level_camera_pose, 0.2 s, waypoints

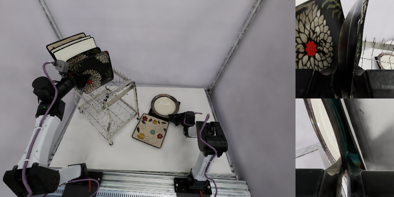R 179 835 524, -33 46 82, 17 89 -43, 5. L -310 438 519, 48 -12 87, 87 0 -49, 15. Camera 874, 1 77 64, 100 -1 0
R545709381467546582517589457005 L422609380548488587587500451015

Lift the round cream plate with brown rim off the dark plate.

R545707381467545583517589458000 L422611379548486587588502452000
